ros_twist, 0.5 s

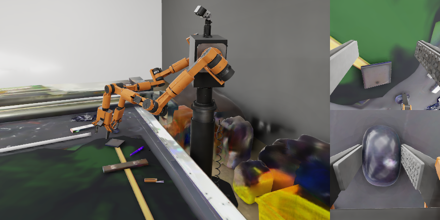R 620 -251 18, 31 -14 -94, -41 -91 0, 48. L 634 122 141, 21 -18 -96, 89 -37 27, 72. Base. Camera 285 1746 899, -2 -94 -34, -100 2 0

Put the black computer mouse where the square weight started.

right_twist: {linear: {x: -0.001, y: 0.000, z: -0.001}, angular: {x: 0.00, y: 0.00, z: 0.01}}
right_gripper: {position: 0.069}
left_twist: {linear: {x: 0.000, y: 0.000, z: 0.000}, angular: {x: 0.00, y: 0.00, z: 0.00}}
left_gripper: {position: 0.073}
cmd_vel: {linear: {x: 0.000, y: 0.000}, angular: {z: 0.000}}
